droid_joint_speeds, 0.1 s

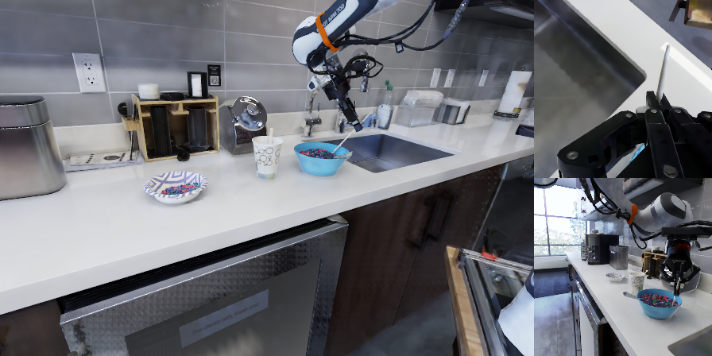R joints -15 29 -24 -90 -15 93 -45, 407 -409 139, -57 -11 -81, -18 98 -1, 5. Camera 299 479 325, 39 -83 -40, -90 -44 4

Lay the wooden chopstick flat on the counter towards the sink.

[0.00, -0.09, -0.02, -0.04, -0.04, -0.04, -0.03, 1.00]
